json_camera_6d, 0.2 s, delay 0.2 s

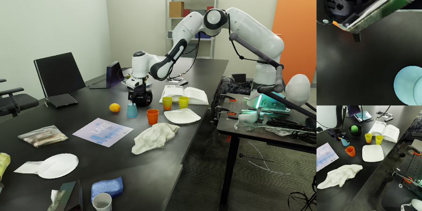R -115 -6 1336, -4 82 58, -99 2 -10, 85. Camera 614, -1 -92 -38
{"arm": {"position": [-0.115, -0.006, 1.336], "rotation": [0.097, 0.578, -0.810, -0.994, 0.022, -0.103], "gripper": 0.085}}

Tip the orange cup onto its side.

{"arm": {"position": [-0.099, -0.008, 1.328], "rotation": [0.004, 0.221, -0.975, -1.000, 0.029, 0.003], "gripper": 0.084}}
